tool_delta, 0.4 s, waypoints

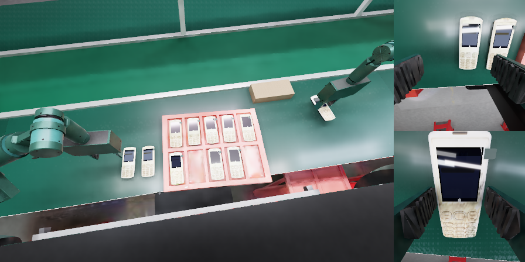R 571 729 451, 0 100 0, 96 0 29, 56. L -326 662 198, 0 100 1, 100 0 8, 80. Base. Head -8 66. Camera 800, 0 91 40, 100 0 0

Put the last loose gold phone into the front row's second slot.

R485412470500500498489 L500500500501500500500 B500500500 E500499
